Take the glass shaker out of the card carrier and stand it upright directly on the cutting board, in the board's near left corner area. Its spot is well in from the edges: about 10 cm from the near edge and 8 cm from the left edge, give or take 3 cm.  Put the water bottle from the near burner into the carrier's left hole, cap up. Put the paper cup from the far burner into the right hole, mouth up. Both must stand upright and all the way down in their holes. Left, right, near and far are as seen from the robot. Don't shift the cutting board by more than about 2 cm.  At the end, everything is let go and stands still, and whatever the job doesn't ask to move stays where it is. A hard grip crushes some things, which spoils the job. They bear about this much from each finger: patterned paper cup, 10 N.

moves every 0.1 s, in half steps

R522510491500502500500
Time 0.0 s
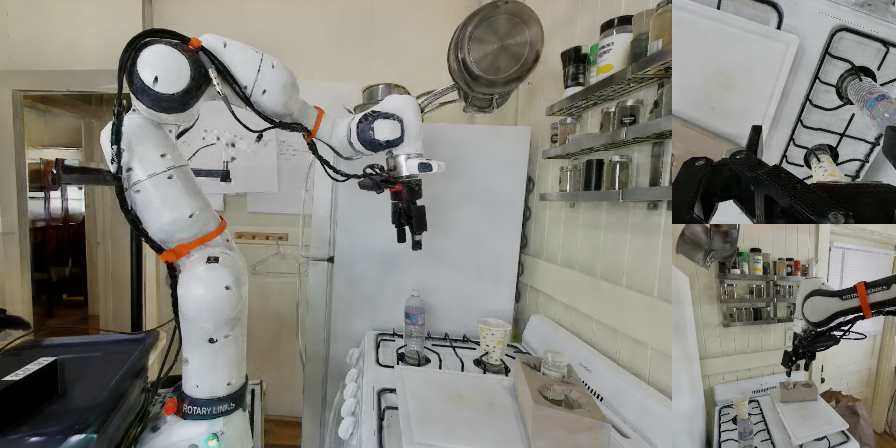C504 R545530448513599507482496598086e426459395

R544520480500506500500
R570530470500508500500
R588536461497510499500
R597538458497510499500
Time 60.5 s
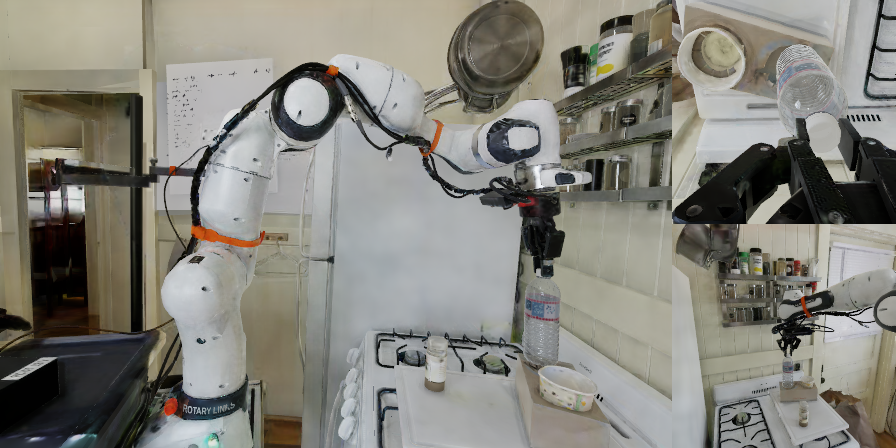C504 R611535422515599498513500599027e482464402

R529488481501498502490
R528488479
R528490479
R526490480
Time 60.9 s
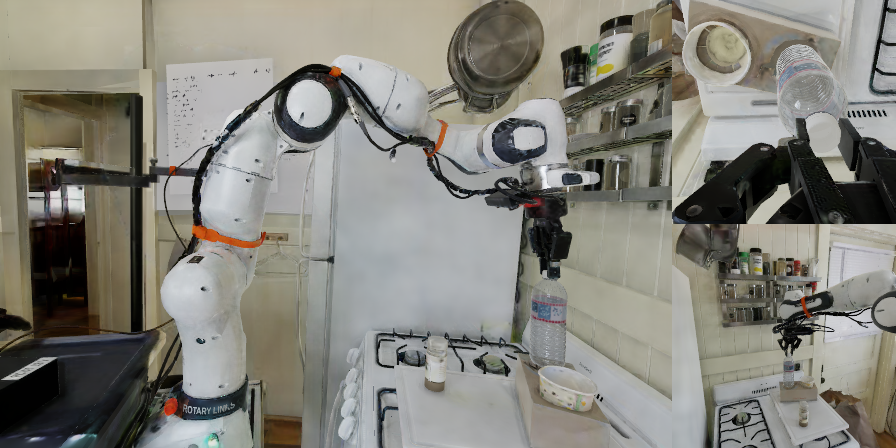C504 R613535420515599498515500599027e484465402

R522488487
R521488492
R518486496
R516486496
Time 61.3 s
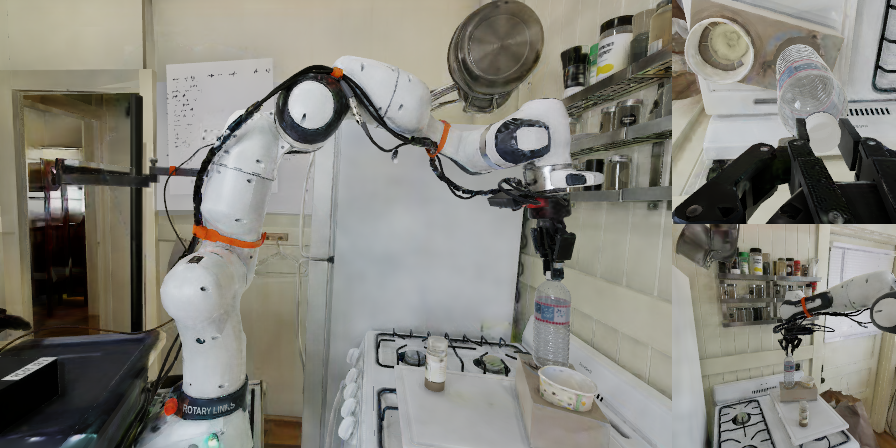C504 R614535419515599498515500599027e485465401

R514488497
R513488496
R514488497
R513490498
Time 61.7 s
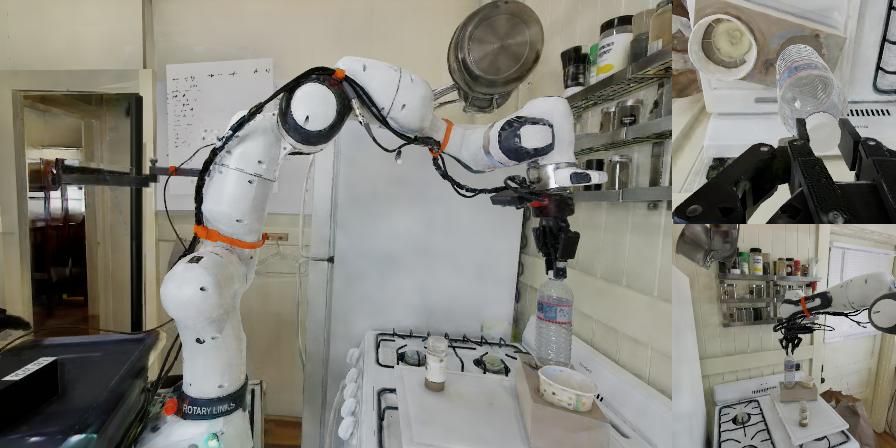C504 R615534418514599498513500599027e486466401

R508492503
R504496504
R500498504
R497500504
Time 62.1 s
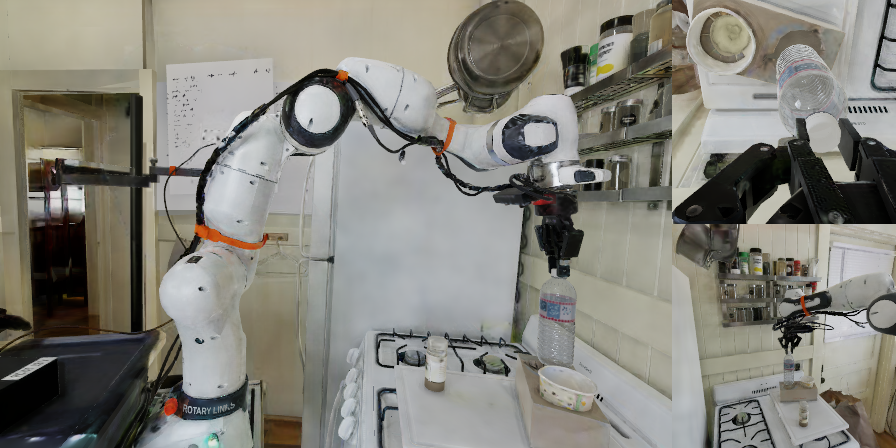C504 R616533418514599498512500599027e487466401

hold
hold
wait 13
R500510500
R503522501
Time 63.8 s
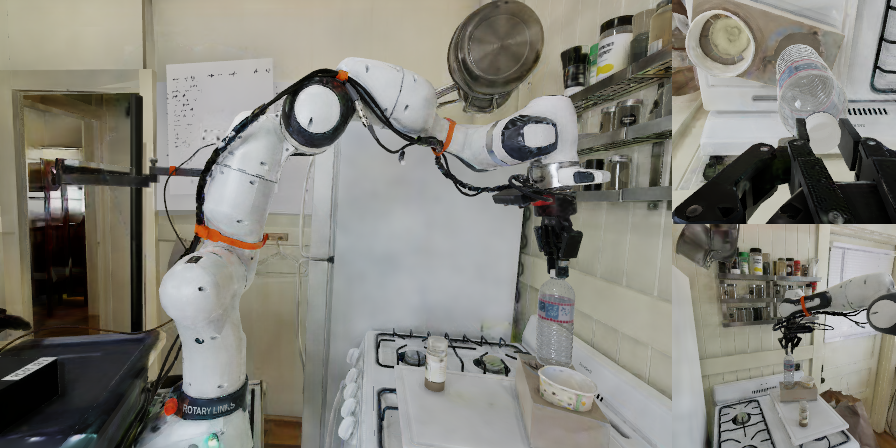C504 R615534418514599498512500599027e487466401

R503544501
R507562501
R509572500
R509572500
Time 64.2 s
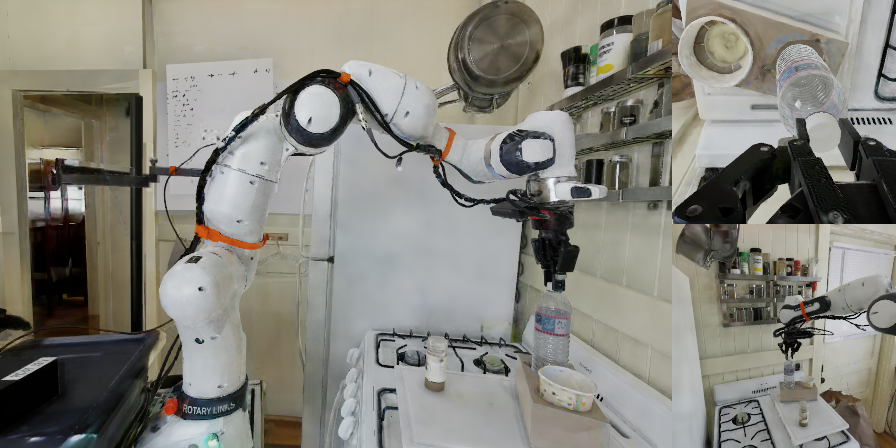C504 R615541419513599499512500599027e487466401

R511558499
R513548498
R513540498
R513534500
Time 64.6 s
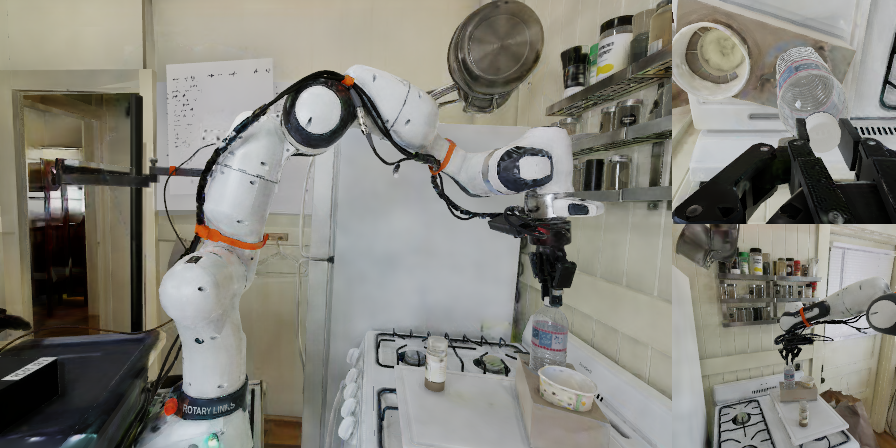C504 R614549419513599499512500599027e488467401

R515530499
R515528499
R515526499
R515526499
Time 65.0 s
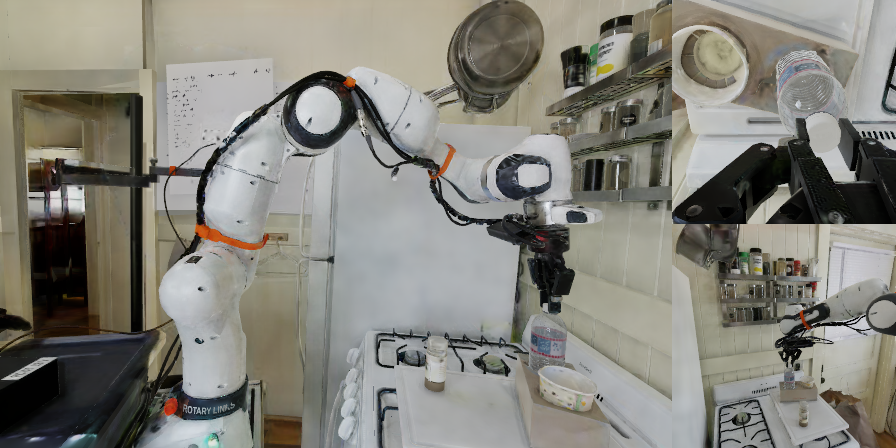C504 R613553419513599499511499599027e488467401

R515522499
R515518499
R517516498
R517514498
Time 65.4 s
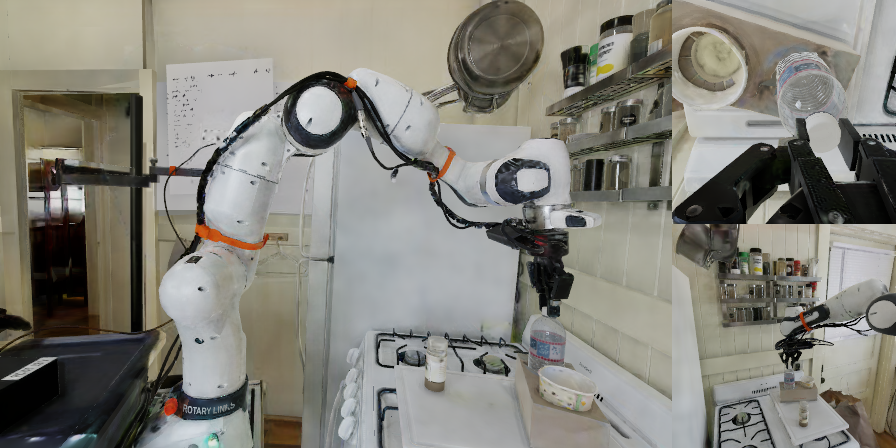C504 R613554419513599499511499599027e488467401

R517512498
R517510498
R517508498
R517508498
